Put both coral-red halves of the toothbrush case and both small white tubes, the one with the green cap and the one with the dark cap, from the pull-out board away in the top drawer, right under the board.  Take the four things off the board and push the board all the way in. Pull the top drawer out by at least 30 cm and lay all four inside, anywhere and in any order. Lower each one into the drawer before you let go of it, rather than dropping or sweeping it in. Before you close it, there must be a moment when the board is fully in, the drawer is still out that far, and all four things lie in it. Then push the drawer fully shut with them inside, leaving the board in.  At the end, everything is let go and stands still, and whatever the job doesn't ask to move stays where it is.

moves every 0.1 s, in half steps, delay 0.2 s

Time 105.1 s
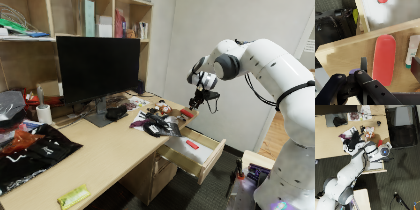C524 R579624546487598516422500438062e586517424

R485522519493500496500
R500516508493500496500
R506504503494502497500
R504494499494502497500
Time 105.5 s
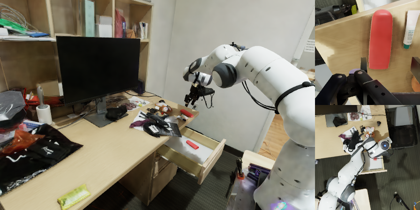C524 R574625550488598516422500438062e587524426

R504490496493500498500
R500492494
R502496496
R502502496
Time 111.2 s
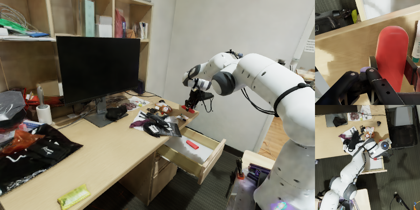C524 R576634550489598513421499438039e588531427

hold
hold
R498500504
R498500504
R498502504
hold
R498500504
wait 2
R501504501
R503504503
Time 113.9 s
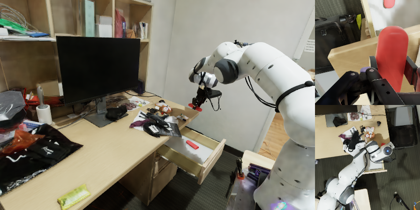C524 R588626543489598514421500439039e587517424

R498600306
R495618329
R497630360
R499636385e515524519
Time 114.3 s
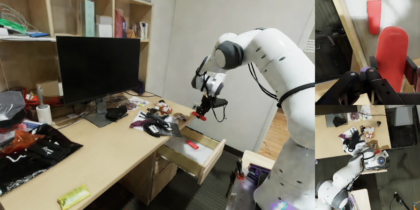C524 R591636521488598513420498440039e583505418

R501646417e523554533
R503654436
R505662456503496497490
R501668472504496496490
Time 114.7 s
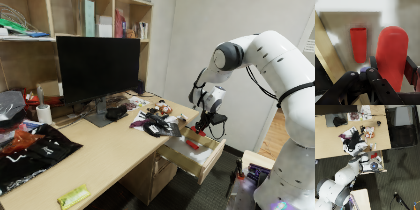C524 R591659503488599511420497440039e584511421

R496660487506496497490
R494652497507496496490
R493618504507496496490
R493588510507496496490
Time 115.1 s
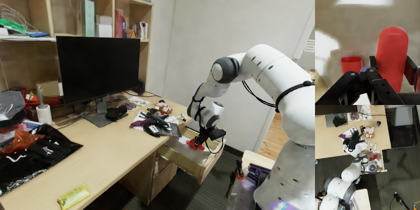C524 R592680498488599510420496440039e586525426

R491554511509496497490
R488530511507498499490
R488514508507498499490
R491504505506498497490
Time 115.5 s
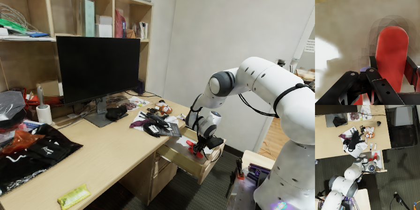C524 R592694498488599510421497439039e587538427

R490500501506498497490
R492500497506498497490
R493500496
R494502494
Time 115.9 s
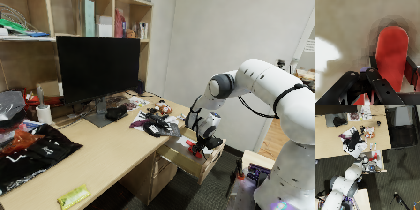C524 R592695500488599511421497439039e588540427

R494502494503496497516
R497500494501498499516
R500498494501498499516
R500498497501498499511
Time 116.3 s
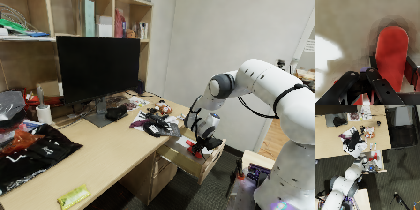C524 R591695500488599513421498439044e588540427

R499498496
R500498494
R500498494
R500498494
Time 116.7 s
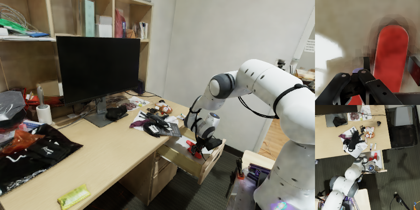C524 R591695500489598513421499438055e588540427

R502498496
R500496497
R500496497
R499496499
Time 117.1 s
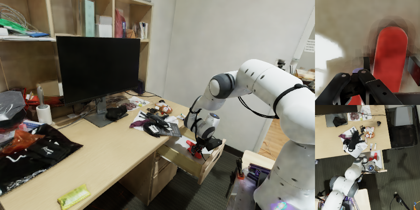C524 R591695499489598513421499438055e588540427

R499496499
R500496500
R500496500
R500496500
R500496500
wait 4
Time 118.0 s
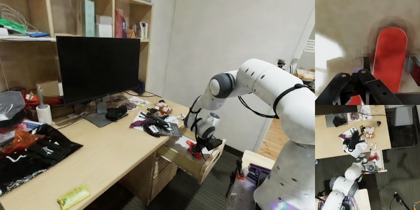C524 R591695499489598513421499438055e588540427

hold
R497468508
R494436517
R489392535500502500500
R485358548496504498500
R479338553493506498500
